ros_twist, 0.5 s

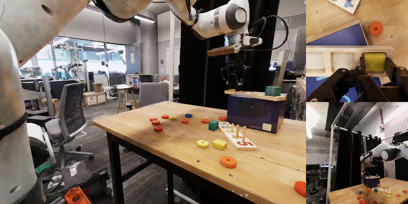R 766 -25 148, 2 -2 -100, 31 95 -1, 32. Camera 65 -305 231, 63 75 -20, 76 -65 -3

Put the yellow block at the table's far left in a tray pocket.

twist: {linear: {x: 0.000, y: 0.000, z: 0.004}, angular: {x: 0.01, y: 0.00, z: 0.00}}
gripper: {position: 0.044}
